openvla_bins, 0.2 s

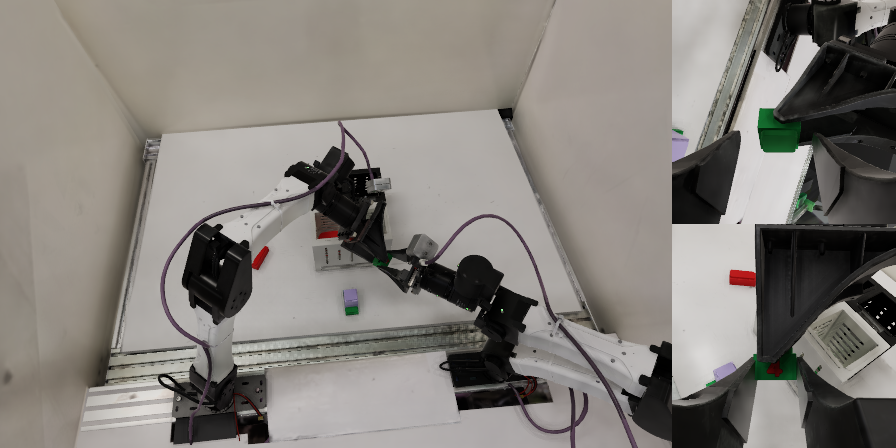R 104 76 856, -85 -38 36, 48 -84 25, 31. L 86 64 869, 80 55 23, 34 -11 -93, 62. Camera 966, -2 -53 -85

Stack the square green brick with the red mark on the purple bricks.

128 128 128 128 128 128 59 130 129 128 128 127 128 187
